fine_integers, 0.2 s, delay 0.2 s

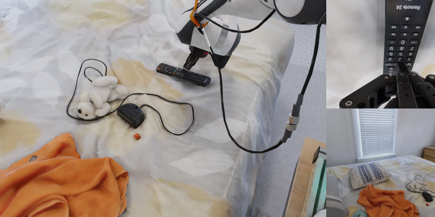R 585 -412 35, 36 3 -93, -1 100 3, 0. Camera 252 423 840, 30 -59 -75, -89 -46 0
58497,-41184,3490,-46,27765,377,1

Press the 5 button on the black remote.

57220,-41419,4642,-46,27864,374,16
